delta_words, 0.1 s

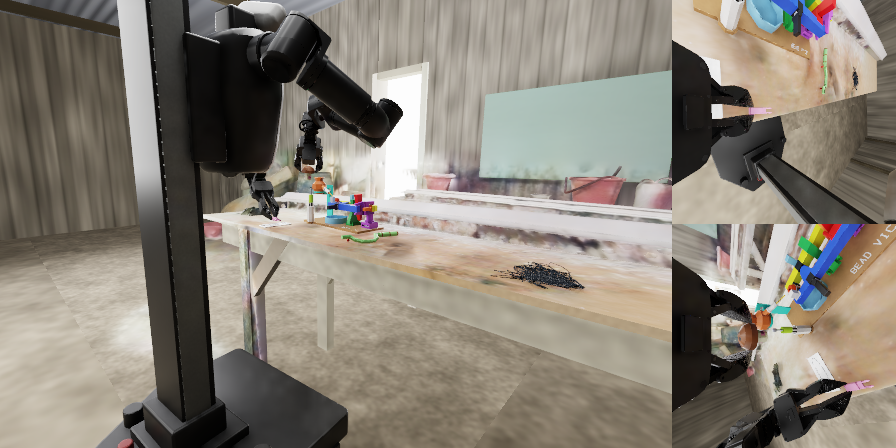R -112 35 1397, -11 66 74, -99 -8 -8, 54. L -242 209 1289, 42 70 -58, -81 0 -59, 13. Camera 258, 0 18 98, 100 0 0

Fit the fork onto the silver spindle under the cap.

R right 11 down 24 away 23 tipnear 2 ccw 1 tipright 4 close 15 L right 0 close 13
